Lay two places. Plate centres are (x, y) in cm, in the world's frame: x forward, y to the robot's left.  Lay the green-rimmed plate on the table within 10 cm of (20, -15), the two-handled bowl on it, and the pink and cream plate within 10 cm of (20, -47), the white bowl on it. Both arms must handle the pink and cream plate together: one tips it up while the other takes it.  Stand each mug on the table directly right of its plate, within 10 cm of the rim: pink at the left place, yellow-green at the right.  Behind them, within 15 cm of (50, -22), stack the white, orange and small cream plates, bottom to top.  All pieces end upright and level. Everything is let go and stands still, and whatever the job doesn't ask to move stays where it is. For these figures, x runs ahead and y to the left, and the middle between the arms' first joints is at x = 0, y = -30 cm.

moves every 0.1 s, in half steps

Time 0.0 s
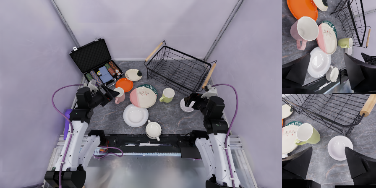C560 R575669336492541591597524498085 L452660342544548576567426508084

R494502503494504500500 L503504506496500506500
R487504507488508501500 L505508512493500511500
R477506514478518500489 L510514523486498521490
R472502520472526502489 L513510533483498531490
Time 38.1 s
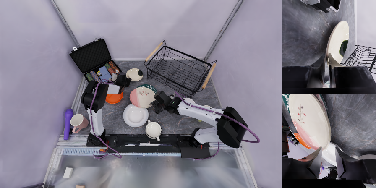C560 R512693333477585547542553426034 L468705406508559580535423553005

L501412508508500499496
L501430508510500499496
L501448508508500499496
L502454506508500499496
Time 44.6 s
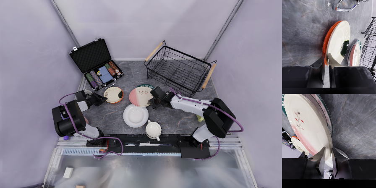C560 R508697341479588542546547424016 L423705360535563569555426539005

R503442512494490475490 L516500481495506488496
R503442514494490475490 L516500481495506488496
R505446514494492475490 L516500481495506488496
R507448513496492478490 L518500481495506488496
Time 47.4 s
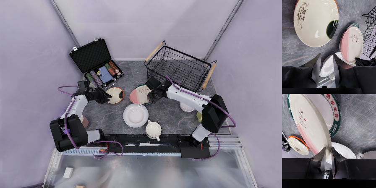C560 R508686343492593536557534426013 L438688352543576549560435547029

L593510492480496478508
L593508498482496478506
L588510501482496478500
L578514500482494480500
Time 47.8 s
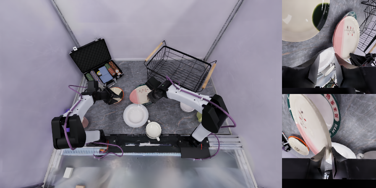C560 R508686343492593536557534426013 L453688350553574541555433550035

L566514501483494485500
L552512502487492487500
L542510505489494491500
L534510505491494493505
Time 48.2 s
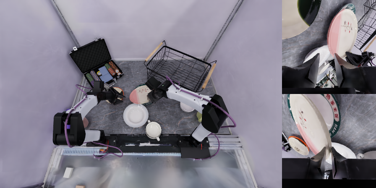C560 R508686343492593537557534426013 L461689350559571537549431553036

L528512504490494495505
L524510504492496497500
L522510502494496498500
L522512502494496500500
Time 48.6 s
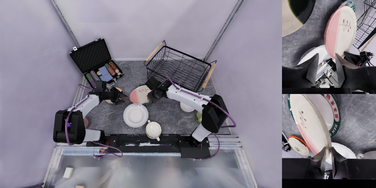C560 R508686344492593537557534426013 L465689350562570536547431555040

L522512502494496500500
L520514500494496500500
L512514501494496502500
L506514500494496502500
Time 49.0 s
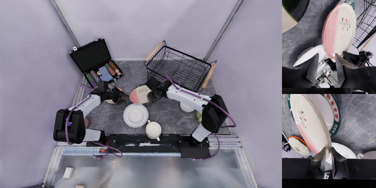C560 R508686344492593537557534426013 L468689350563569535546431555040

L502512500496496504500
L502512500496496504500
L502512502498496504500
L502512502498496504500
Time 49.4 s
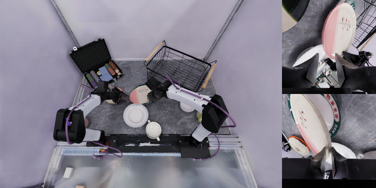C560 R508686344492593537557535426013 L468689350563569535545431556040

L500512502
L498512500498496504500
L494510502498496506500
L494506502
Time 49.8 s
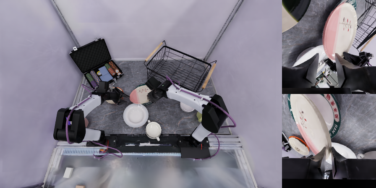C560 R508686344492593537557535426013 L468690350563570534545432557040

L496504502
hold
hold
hold
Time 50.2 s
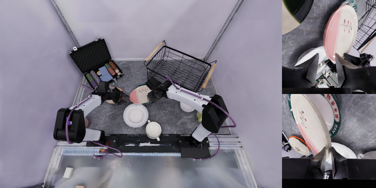C560 R508686344492593537557535426013 L468691350561571535546432557040

hold
L504506502502506500500
L508516505502510502500
L515528509504516502500
L521530514510522503500
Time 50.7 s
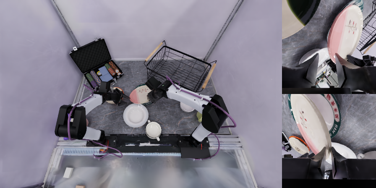C560 R508686344492593537557535426013 L469696349561573530549436559040

L528526524516520501500
L534520531518518499500
L527504532518512497500
L525502534518508497500
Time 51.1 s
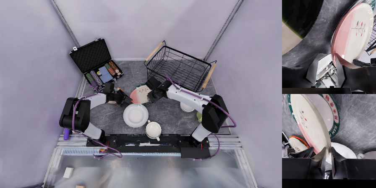C560 R508686344492592537557535426012 L472702350562574526553436555040

L525500534516506497500
L523500532514504497500
L518496528512502499500
R496500496 L512490525510500499500
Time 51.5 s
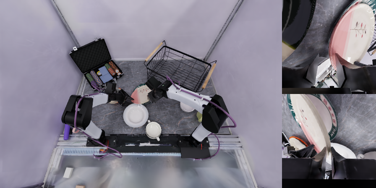C560 R508686344492592538557535426011 L475703352563573527554434552040

R496502496 L508488521508500499500
R496502496 L506488519508500499500
R498502498 L506488519506500498500
L506488519506500498500
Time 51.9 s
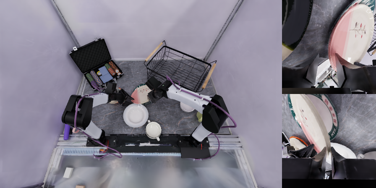C560 R508686344492592538557535426011 L475703352563573528554434551040

L505488516506500498500
L503490512506500498500
L501492508504500498460
R502504498 L500494506502500500460
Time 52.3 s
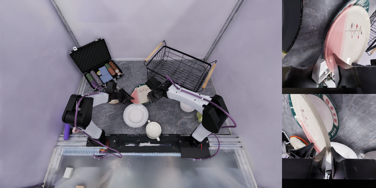C560 R508685344491592537556535425011 L476702355563571531553432550022

R502504498 L498498502502500500473
L497506490498504502485
L497506490498504502486
L497506490498504502486
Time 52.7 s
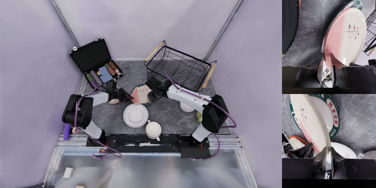C560 R508686344492593537556535425010 L476701356563571531553431550015

L497506490
L497506490
R500494500 L497496490
R500484500 L497486490
R500476500 L497478490
R502466502 L499470490
R502468504 L498472494
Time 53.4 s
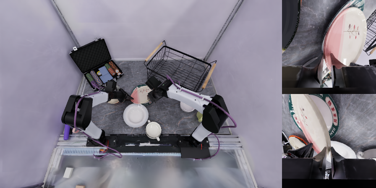C560 R508685343491593535557534425010 L476700354563572529554433551015

R502472506 L500476498
R501478508 L500480504
R501480510 L502482506506500498490
R501480510 L502482506506500498490
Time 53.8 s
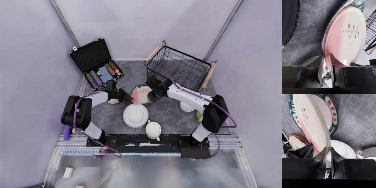C560 R508683343492593534557533425010 L476700354563573528554434552014

R499482510 L502482506506500498490
R499484510 L500484506506500500490
R499490510 L499488508506500500490
R501494508 L501490510506500500490
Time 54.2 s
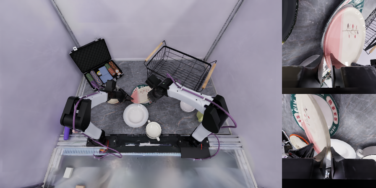C560 R508682343492593535557533425010 L475699353563573528554434552014

R499496508 L501492510506500498490
R500496506 L501492508
R500496506 L501492508
R500498506 L501494508
R502498506 L502494506
R502498504 L502494506
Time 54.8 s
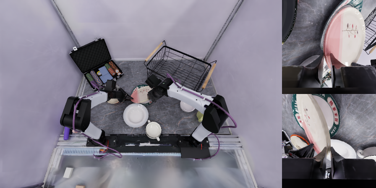C560 R508682343492593536557534425010 L475698354563572529554433551014

R500498504 L502494504
L502496502
L502496500
hold
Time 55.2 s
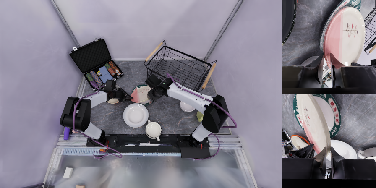C560 R508682344492593537557535425010 L475698354563572530554432550014

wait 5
R500500498498500500520
R500500498498500500520
R500500498498500500518
R496500496 L502502496496500500492
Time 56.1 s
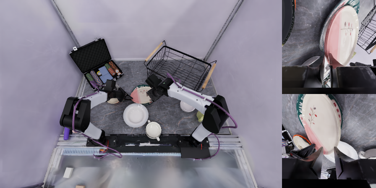C560 R508680345491591540557537427028 L475698355562572531555432547008

R501508490 L504500496494498498493
R507518485490500495500 L504500498494498496493
R507518485490500495500 L504498498494498496493
R510500477490500495500 L504498500496498496493
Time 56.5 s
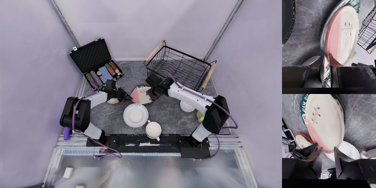C560 R507679346490591540556538427028 L475698354562572530556432548008

R512480471490500495500 L506498498496498498493
R513456463492500497500 L504498500
R511432461 L504500500
R524426456496492496500 L504484500
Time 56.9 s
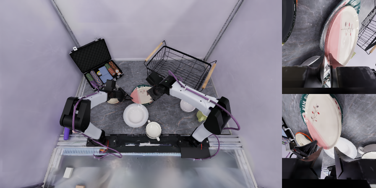C560 R509673343491591540557537427028 L475698354562572530555432549008

R538432455495486490500 L504468500504500500493
R561474461496472478500 L504458500516500503493
R579512466496460470500 L502450502529500508493
R591540471497452464500 L501444508545500512493
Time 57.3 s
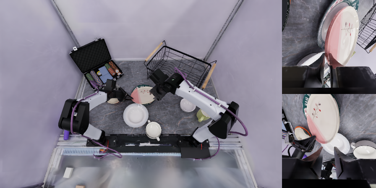C560 R515665339491591540566536434028 L476694353562572532556432547008

R598554478497450460500 L497448514555498517493
R596556482499446460500 L491462513557498519493
R592552485501444462500 L488468519558496521493
R589550489503444464500 L488470525555496519493
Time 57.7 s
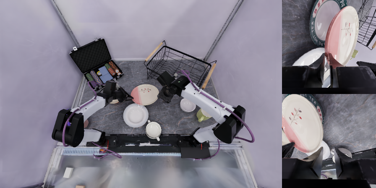C560 R529672336497593538584523450028 L477688351558569543560428534008

R587544495507444466500 L487468531553494516493
R586544499507442466505 L489470535543494512493
R586544501507442464505 L489476535535494509493
R586544503507442464505 L491480533530494506493
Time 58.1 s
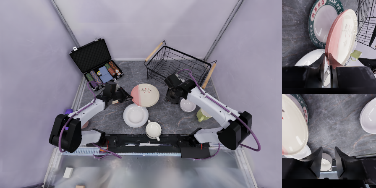C560 R542677335500592539596511473033 L476687351555567550564428526008

R584546501507442464500 L491482531526494504493
R584546501507444464500 L494482530524494504493
R580542503507446466500 L494480530524494502493
R560532507506456474500 L496480528522496502493
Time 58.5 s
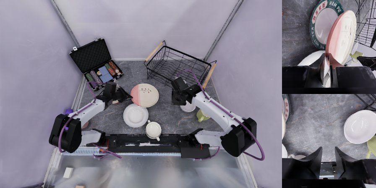C560 R554682334504591542600498496033 L475687352553566553565428524008

R551528508506462476500 L498480524518498499493
R544526508506466480500 L501480518514498499493
R542528503503470482500 L503486512510498499493
R538524503503476484500 L502490506
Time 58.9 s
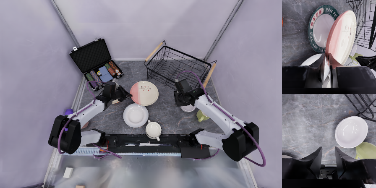C560 R561685334504589544599490511033 L475685355553562558565427520008

R528520504503480486500 L502496502
R524520504503482488500
R522520504501484488500
R526522502501486490500 L500504498
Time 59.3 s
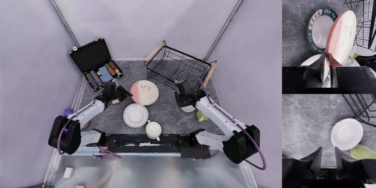C560 R563686335505589546597486518033 L475684355553562559565426519008

R524522502501486490500 L500504498
R522522500501488492500 L500504498
R514518501500490494500 L500504498
R508514503500494496500
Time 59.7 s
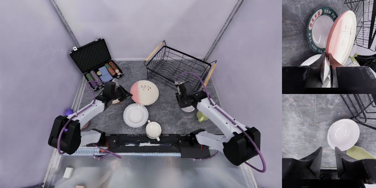C560 R566687335505588547596482523033 L475684355553562559565426519008

R506514502
R504514500
R504514500
R504514498
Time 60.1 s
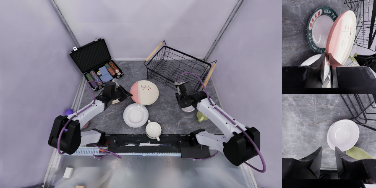C560 R566688335505588547595482524033 L475684355553562559565426519008

R504510500
R502506500
R500502502
hold
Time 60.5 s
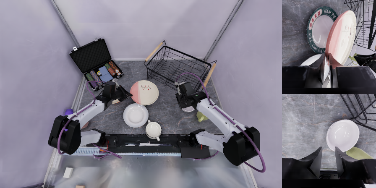C560 R567688335505588547595481524033 L475684355553562559565426519008

hold
hold
R500518502
R500536506
R499556510
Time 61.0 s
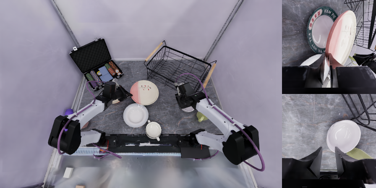C560 R567691335506588546595481524033 L475684355553562559565426519008

R499564514
R496560520
R494554526506500500500
R492532523506500502500
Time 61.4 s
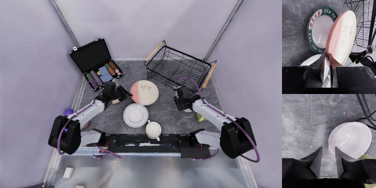C560 R568702335507590544595481524033 L475684355553562559565426519008

R492514519506500502500
R495498516508500503500
R497496510
R500496504
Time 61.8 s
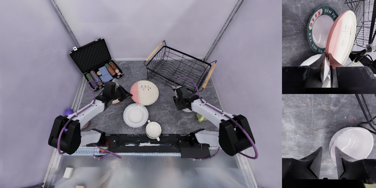C560 R567703337506589546595481524033 L475684355553562558565427520008

R500498502
hold
hold
R500498500500500500466
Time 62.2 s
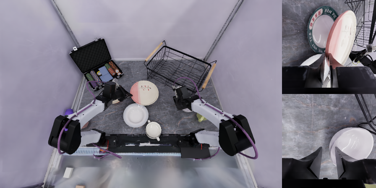C560 R567703338506588546595481524028 L475685355552562558565427520008

R500498500500500500466
R500498500500500500477
R500500498500500500495
R500498500500500500495
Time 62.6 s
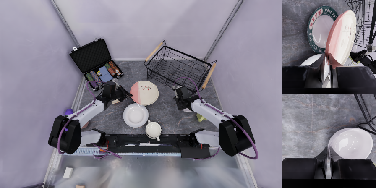C560 R567703338506588547595481524006 L475685355552562558565427520008

R500498500500500500495
R494484496
R491470491
R482446478
R474422472
R470396469502496502495
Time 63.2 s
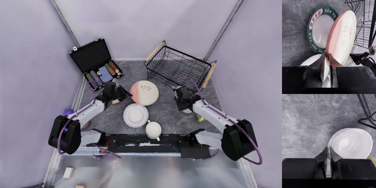C560 R565697334504589546595482526006 L475685355552562558565427520008

R477384464502494500495
R494382455498490498495
R500386448497484494495
R504404450495484494495
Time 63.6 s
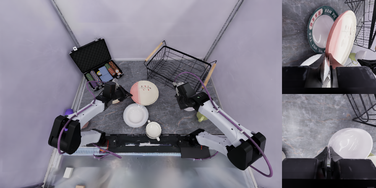C560 R562680331500587550594483530006 L475685355552562558565427520008

R504422456493484493495
R505454468493488493495
R504474478493490493495
R501486486494492496495
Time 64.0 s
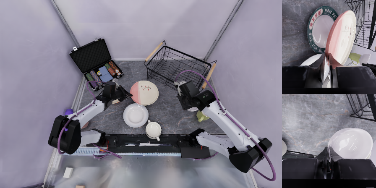C560 R563673327500588547592482534006 L475685355552562558565427520008

R497486494498494498495
R494484500
R492484501
R492486503
